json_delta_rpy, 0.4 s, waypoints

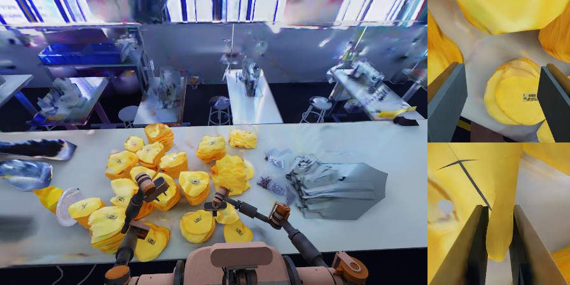R 483 52 44, 26 6 -96, -4 100 5, 11. L 449 351 321, 16 -9 -98, 58 -80 17, 42. Camera -68 76 1349, 67 -3 -74, -4 -100 0

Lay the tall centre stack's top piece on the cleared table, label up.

{"right": {"position": {"x": -1.2, "y": -5.6, "z": 18.7}, "rotation": {"roll": 0.7, "pitch": 0.5, "yaw": -5.1}, "grip": 0.00}, "left": {"rotation": {"roll": 0.1, "pitch": 0.0, "yaw": 0.1}}}
